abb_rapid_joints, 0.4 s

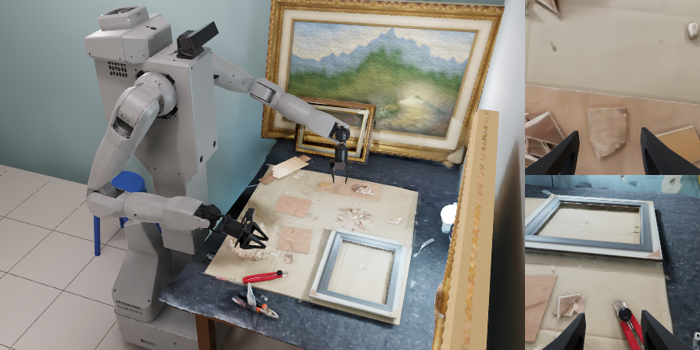R joints 29 -9 -3 124 -6 -26 7, 455 -237 132, 91 14 -38, 15 -99 1, 43. L joints 31 51 -43 -79 -6 17 67, 606 336 55, 11 -35 -93, -99 -16 -6, 49. Camera 894 -1448 1301, -28 77 -56, 94 34 0
T_ROB_R: MoveAbsJ [29.4,-8.9,-2.9,123.7,-5.6,-26.4,6.9], vmax, fine, tool0;
T_ROB_R: g_MoveTo 43.1;
T_ROB_L: MoveAbsJ [30.7,51.1,-43.3,-79.0,-5.5,17.5,66.8], vmax, fine, tool0;
T_ROB_L: g_MoveTo 48.9;

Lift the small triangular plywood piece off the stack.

T_ROB_R: MoveAbsJ [26.3,-19.3,-2.9,120.9,-6.8,-26.9,17.8], vmax, fine, tool0;
T_ROB_R: g_MoveTo 43.8;
T_ROB_L: MoveAbsJ [23.1,58.0,-39.1,-91.5,-3.2,12.6,57.1], vmax, fine, tool0;
T_ROB_L: g_MoveTo 27.8;
